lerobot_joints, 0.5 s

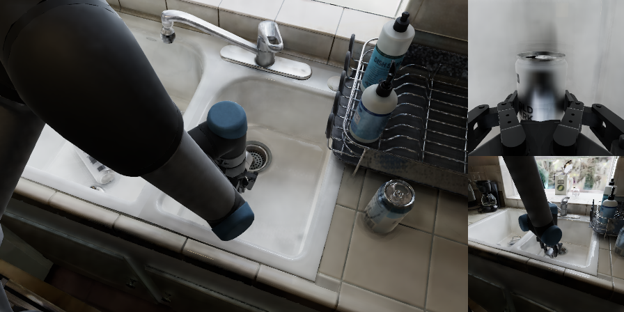R joints -215 -48 120 -164 -89 146, 498 -180 -128, 4 1 -100, 3 100 1, 54. Camera 65 -348 758, 49 18 -85, 34 -94 0
{"j1.pos": -215.3, "j2.pos": -47.6, "j3.pos": 120.1, "j4.pos": -164.3, "j5.pos": -88.5, "j6.pos": 146.3, "grip.pos": 63}

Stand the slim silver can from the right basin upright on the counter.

{"j1.pos": -220.1, "j2.pos": -58.0, "j3.pos": 123.2, "j4.pos": -160.3, "j5.pos": -88.7, "j6.pos": 135.8, "grip.pos": 63}
